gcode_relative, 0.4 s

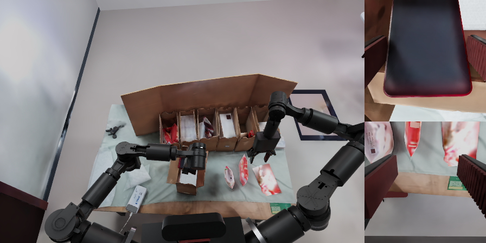R 314 -366 268, -11 -4 -99, 0 -100 4, 63. L 382 0 129, 20 17 -97, -96 25 -16, 77. Camera -102 14 1300, 55 -1 -84, -6 -100 -3

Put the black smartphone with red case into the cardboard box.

T1 G91 G1 X0.0 Y0.0 Z0.0 A0.0 B0.0 C0.0 S63.9
T2 G91 G1 X-0.5 Y0.3 Z-0.3 A0.0 B0.0 C0.0 S85.6
